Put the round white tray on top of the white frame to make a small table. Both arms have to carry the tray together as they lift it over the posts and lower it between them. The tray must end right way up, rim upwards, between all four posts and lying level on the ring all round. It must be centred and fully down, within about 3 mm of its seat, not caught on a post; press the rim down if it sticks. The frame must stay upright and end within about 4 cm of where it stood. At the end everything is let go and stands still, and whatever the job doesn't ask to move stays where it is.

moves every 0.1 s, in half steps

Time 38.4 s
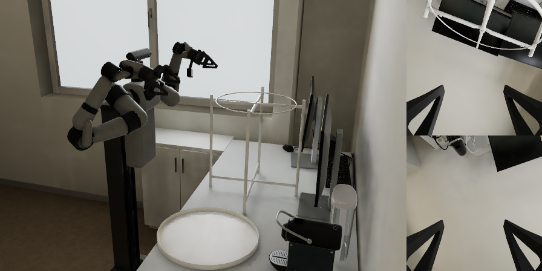C520 R473589636587536465546470584089e381637630 L516589754586537465523533592089e451637822

R506510487504500500461 L500516506500504504460
R514522475509498501460 L502530516499506509460
R523542453517500500475 L504562528497512516475
R526556437523500500495 L504580533496518523495
R529572423528502496500 L501602538493518528500e463554486
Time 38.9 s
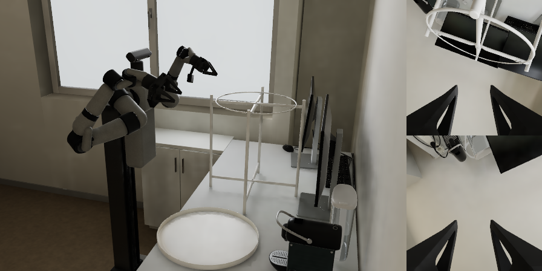C520 R478597626587539470546459579049e379641632 L516603758578547458528534590048e445643821

R531578416531506493500 L496614536493520533500e462554484
R532586414533510490500 L490618531493520533500
R531586416531510486500 L486618526493518533500
R527588417529514485500 L482620520492514535500
R526590420529516485500 L480624514494512536500
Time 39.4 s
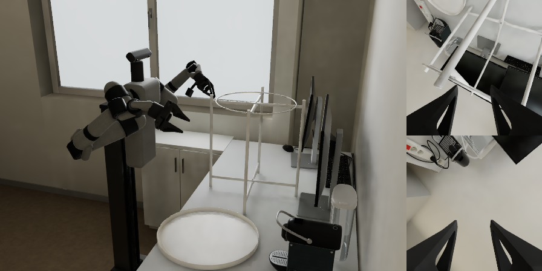C520 R487619603588537472547435560049e376651637 L513634764552564444531547583048e435652818

R527592422526518484500 L475622507494510536500
R525596424525518482500 L471622502494510536500
R522596426523520481500e506534515 L466620494494508536500e471528485
R521598424521522482500e510532511 L463618486494506536500e475530484
R520592427518524480500 L460614479495504534500
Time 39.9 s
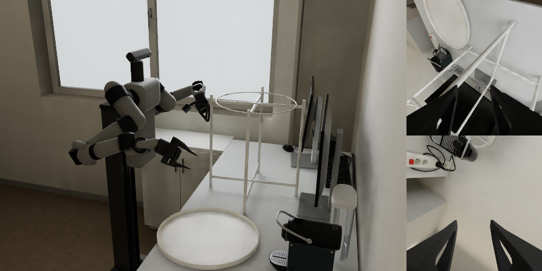C520 R493643586588532465544418537049e376658641 L505662762527573437521559578048e428657815

R520586427515524482500 L459614475497502533500
R520594433512522487500 L456612467498502535500
R520596433510522488500 L456608463498500535500
R521594437507520491500 L456604457500496534500
R522592439502518495500 L457602452501496532500
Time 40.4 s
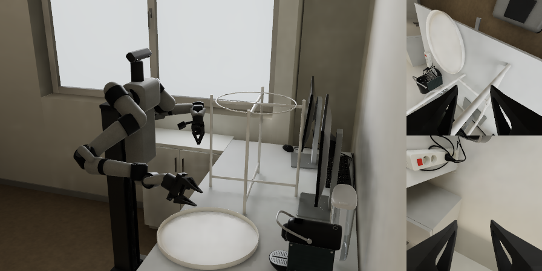C520 R498673567582527450540410515049e383661638 L493693752500577436502564577048e423664810

R523590440498516501500 L456598446503494531500
R523592442495512504500 L458596443503492531500
R524592444488508513500 L459590434506492528500
R525592446482504521500 L464588430508492527500
R526576456480496527500 L469578422510490522500
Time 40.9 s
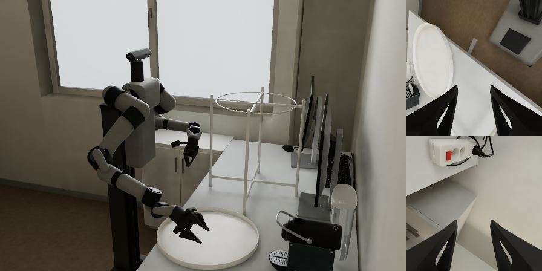C520 R503703555574535442554418518049e399659631 L480718735483578440482557580048e419672801

R525566465480492531500 L472576419512488521500
R525554476478488534500 L477570408517488517500
R522552485480486533500 L485564401520488514500e508532446
R516548492482484532500 L501552393525488505500e521530447
R514544497484482532500 L512544393530492500500
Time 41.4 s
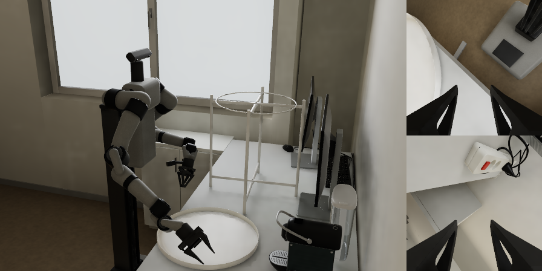C520 R506719550567546442572440536049e415657629 L475735714478585453469540586048e418680789

R513538501484480532500 L533528394530496489500
R511536502485480533500 L551520400530500478500
R507534508487480533500 L565506416526504471500e570518448
R507532512486480531500 L568498430522508468500e579512466
R502532516487478533500 L575496455521514465500
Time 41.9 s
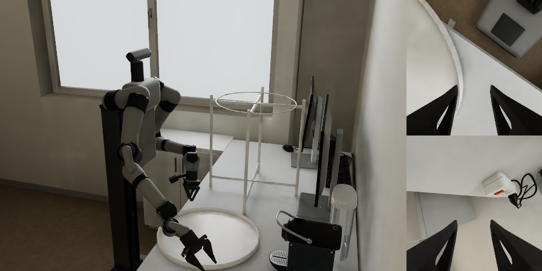C520 R508731552560559446578473557049e428653629 L487741690497598478478521595048e432686772

R497532520489476534500 L571496461517516466500
R492526524490474531500 L568490464513520465500
R487524524490474531500 L568488471510522464500
R477524530492472531500 L567490479510524464500
R471514530492472531500 L566492482509526467500
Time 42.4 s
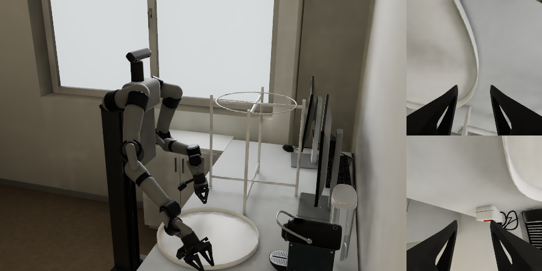C520 R506739562554572456565498576049e429650628 L504739684525596487500513599048e446685768

R462506535495468527500e464458473 L563492487509528467500
R449508542500468528500e464452471 L566492493509528467500
R446494544503470520500 L556496496509526471500
R447484547509470512500 L551496500507524474500e569472526
R446488544511476507500 L540496500505522479500e566468529
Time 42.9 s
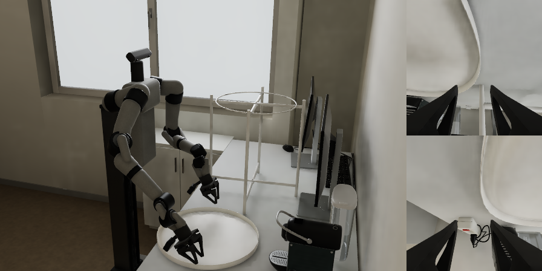C520 R496739575551581472540505591049e419640622 L517737681544588484525505597048e459681770

R446492537511482507500 L540498504504516482500
R460496530510488503500 L533498507503510486500
R475494518506492500500 L515500501504508492500e539476513
R486498507 L504502499501504497500e531480510
R491500505 L505500502
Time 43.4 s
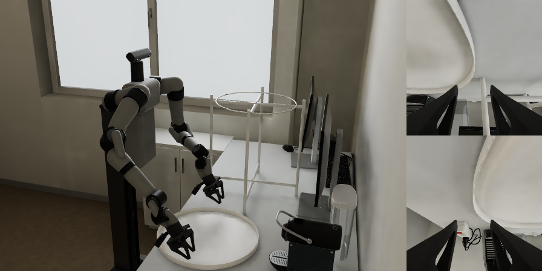C520 R490737580552584481533501594049e414635620 L522737682551584482533500594048e468677774

R495502504 L505498502
R494502502
R494502502
R494502502
R496500501
R498500501
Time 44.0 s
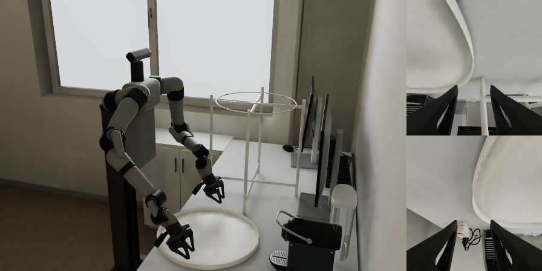C520 R489738580552584481533501594049e414635620 L523737682551584482532501595048e468677774

hold
hold
R499520498 L501522497
R501538497 L503540497
R499546498 L501546497e520490490
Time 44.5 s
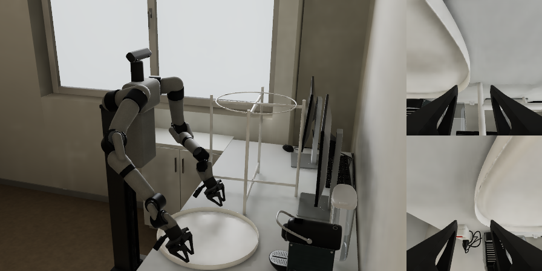C520 R488742580551584481532501595049e415638621 L523743683551585483532500595048e469676773

R506538504 L498530490e527484492
R507526502 L504520492
R506514498 L510510498
R501512497500500500483 L502510495499502498483
R500512496500500500483 L502510493499502498483e523484494
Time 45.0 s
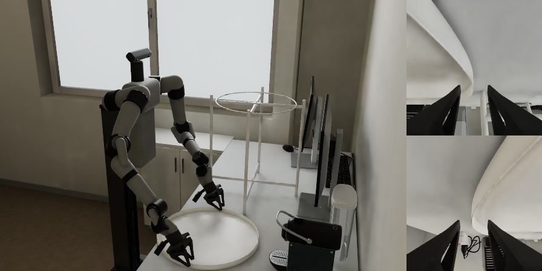C520 R489747580552584482532500595035e418644623 L523748682550584482532501595035e472675772

R501516497500500500491 L501514497500500500492e528480494
R503516501e524506508 L501510497
R503516501e526504507 L505514502
R508508497 L499514498
R513500495497500499470 L499508498501500497469e513490495
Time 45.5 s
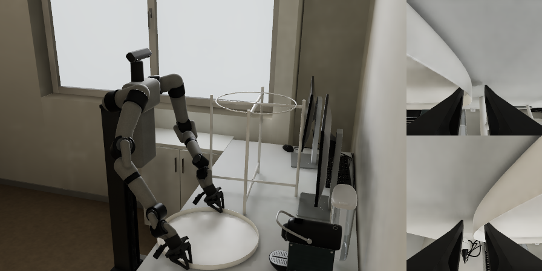C520 R488751581551584483532500595024e422646625 L523751682550585483532500595024e475672771

R508500499498500501470 L502498493499500498469e513490495
R502500495498502501484 L500496494500502500484
R503498497
hold
R500498496 L504498499
R500498496
R502498495
R500498496
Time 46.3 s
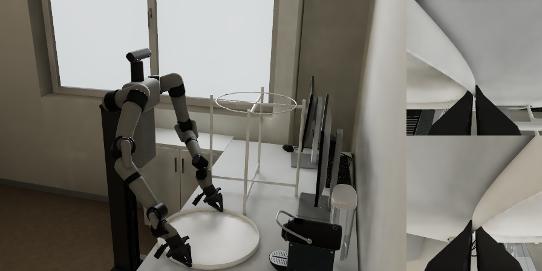C520 R489751581552584483532499595004e422646625 L523751682551584482532501595003e476671770

hold
R500498496
hold
R502486499 L499488503
R500472500 L499474503
R501444504500496500497 L491446503498500501498
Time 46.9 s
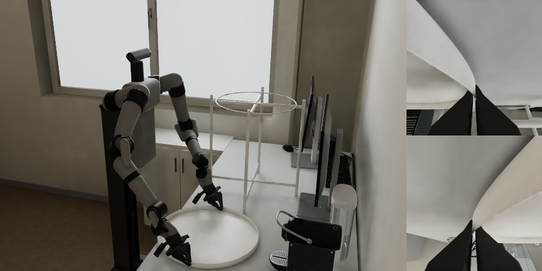C520 R488750583550585483533500594003e420642623 L522749684549585484532500595003e477670773

R503418501497494499498 L484428508497498499498
R498390507496492500498 L469408520493494498498
R491380521494490500497 L456402536494492500498
R481376530494488502497 L436404547492490503498
R472378534495488504497 L426410553493490505498
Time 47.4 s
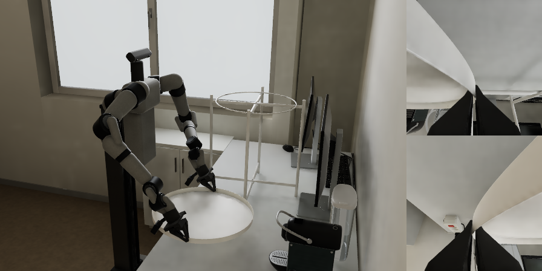C520 R485725590550585484526503597004e408618618 L512727693550585485525502597003e476664788

R466372530496492501497 L433402544495494504498
R463366522496496500497 L446394533494498502498
R463362509495500498497 L464386513496502500498
R466358500496504495497 L481378501497506497498
R471360491497508492497 L500370487496510495498e580384502
